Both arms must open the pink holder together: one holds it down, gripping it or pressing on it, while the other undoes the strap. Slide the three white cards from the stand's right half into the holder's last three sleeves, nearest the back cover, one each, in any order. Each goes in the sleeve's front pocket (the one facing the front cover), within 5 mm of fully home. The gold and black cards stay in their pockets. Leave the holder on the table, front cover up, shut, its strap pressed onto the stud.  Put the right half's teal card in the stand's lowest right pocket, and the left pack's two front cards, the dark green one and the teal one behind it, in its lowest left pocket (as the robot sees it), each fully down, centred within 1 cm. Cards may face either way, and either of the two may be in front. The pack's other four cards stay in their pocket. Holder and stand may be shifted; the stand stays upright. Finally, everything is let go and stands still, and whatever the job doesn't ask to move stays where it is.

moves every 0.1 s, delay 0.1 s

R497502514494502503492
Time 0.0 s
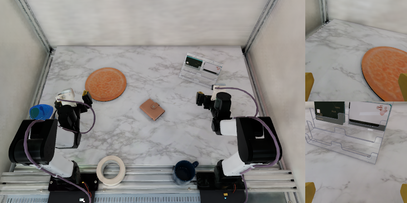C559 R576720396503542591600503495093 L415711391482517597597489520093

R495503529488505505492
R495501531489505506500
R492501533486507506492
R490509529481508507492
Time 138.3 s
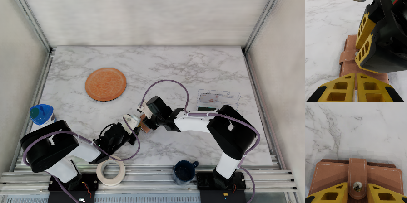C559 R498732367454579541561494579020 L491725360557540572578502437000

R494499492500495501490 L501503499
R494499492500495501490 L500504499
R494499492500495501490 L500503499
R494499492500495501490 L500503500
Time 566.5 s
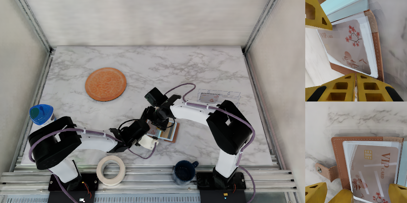C559 R503732361467594512587535465067 L497735357534573559456568441000

R501506499 L500516491495503503500
R501507499 L500516491495503503500
R501508499498500498500 L500516491495503503500
R501509499498500498500 L500516491495503503500
R501509499 L500516491495503503500
R501506499 L501516491495503503500
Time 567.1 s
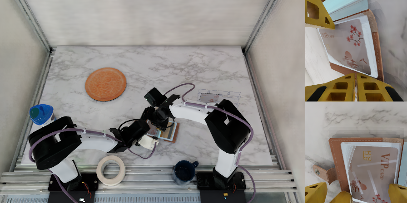C559 R503733361468594511587534464067 L497735357534573559456568441000

R502506498 L501516491495503503500
R502506498 L501516491495503503500
R502506498 L501516491495503503500
R502506498 L501516491495503503500
R502506498 L501516491495503503500
R502506498 L501516491495503503500
R502506498 L500513493496502503500
R501506498 L499510495498502502500
R502506498 L498507497499501502500
R502506498 L497504499500500501500
R502506498 L496502499501501501500
R502506498 L494499499501502501500
R502506498 L493498498501504501500
R502506498 L494495499501506501500
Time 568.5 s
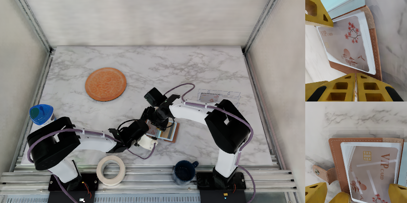C559 R503733361468594511587534464067 L495735357533574558454567441000

R501505498 L503490502502505497500
R501504499 L506490503502504496500
R501504499 L510490503502503495500
R501504499 L510490503503502495500
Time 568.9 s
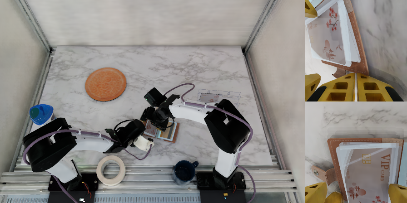C559 R503733361468594511587533464067 L492736356532576557450565442000

R501504499 L510490503503502495500
R501504499 L510490503503502495500
R501504499 L509491503502501495500
R501504498 L509491503502501495500
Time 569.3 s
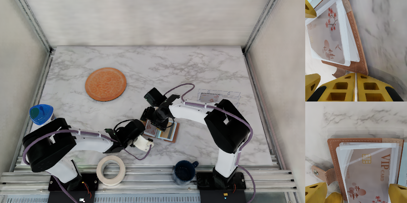C559 R503733361468594511587533464067 L492736356532576557449564443000

R501504499 L509491503502501495500
R501504499 L509491503502501495500
R501504499 L509491504502500496500
R501504499 L508491505502500496500
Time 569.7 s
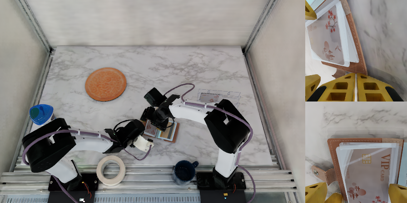C559 R503733361468594511587533464067 L492736355533576556449564443000

R501504499 L507492505503500496500
R501504499 L507492505503500496500
R501504499 L506492505503499497500
R501504499 L504494504
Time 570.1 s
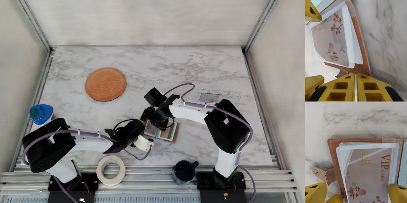C559 R503733361468594511587533464067 L493735356535575556450566443000

R501504499 L503496503
R501504499 L502497502
R501504499 L502497502
R501504499 L502497502
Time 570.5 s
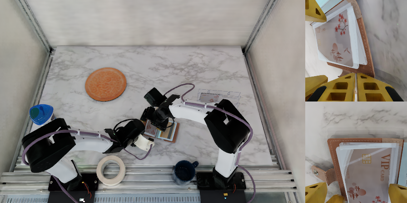C559 R503733361468594511587533464067 L494735356536574557451567444000

R501504498 L501498502
R501504499 L501498502
R501504498 L500498502
R501504499 L500499502
R501504499
R501504498
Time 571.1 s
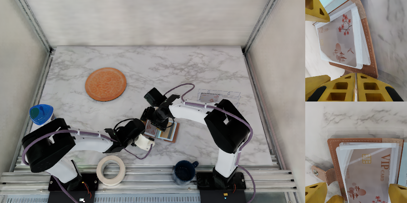C559 R503733361468594511587533464067 L494734357536574557451567444000

R501504499
R501504499
R501504498
R501504498 L498499497501492498514
R501504499 L497497493503484497508
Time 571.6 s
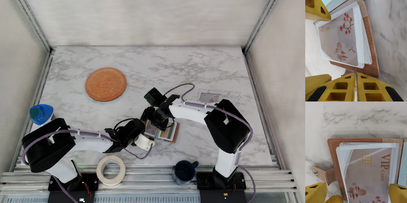C559 R503733361468594511587533464067 L494734357535573558452568444001

R501504499 L496495490505478495511
R501504499 L492495489506474495500
R501504499 L489496490507476496518
R501504498 L490499488508481497514
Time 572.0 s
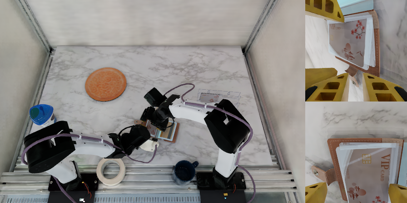C559 R503733361468594511587533464067 L496730354530567568466574442016

R501504499 L490503491506487499507
R501504499 L490506493505491501509
R501504499 L490508495505493503509
R501504499 L493509493505496503505
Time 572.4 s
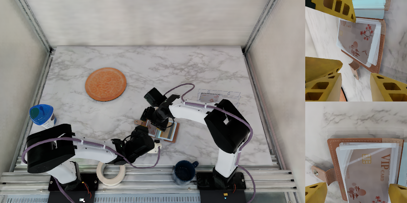C559 R503733361468594511587533464067 L496728351526560576478580444032

R501504499 L496511494503497504500
R501504499 L498512497502497503500
R501504499 L500513498501497503500
R501504499 L501510499501498502500
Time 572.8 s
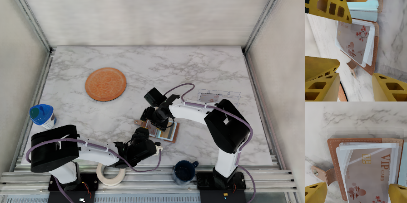C559 R503733361468594511587533464067 L496729349523558578477581446034

R501504499 L501506499
R501504499 L499505500
R501504499 L498506499
R501504499 L498506499
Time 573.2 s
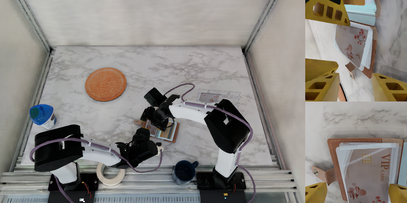C559 R503733361468594511587533464067 L497729349523558578478582446034

R501504499 L498506499
R501504499 L498505499
R501504499 L498503500
R501504498
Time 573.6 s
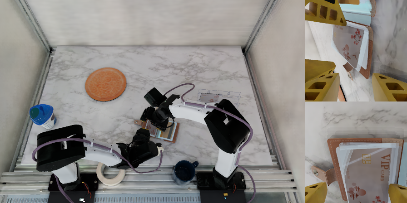C559 R503733361468594511587533464067 L497731349522558579477581446034

R501504498
R501504499
R501504499 L501501502499500501500
R501504499 L502501505
R501504499 L503501508499500502500
R501504499 L502501508499501503500
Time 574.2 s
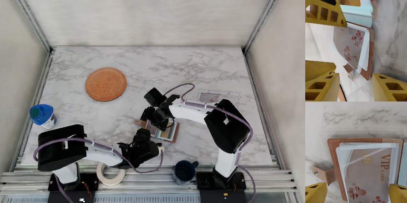C559 R503733361468594511587533464067 L498731350522558579478582447034

R501504499 L502502510499501504500
R501504499 L501502510498501504500
R501504499 L502502510498502504500
R501504499 L502502509498502504500
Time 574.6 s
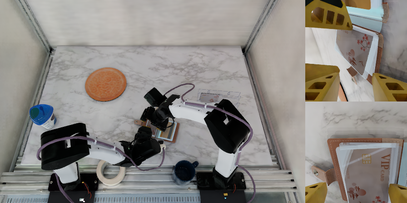C559 R503733361468594511587533464067 L499730352520557579478582447034

R501504498 L503501510498503504500
R501504498 L504500511498502503500
R501504498 L503499509498502502500
R501504498 L503498507
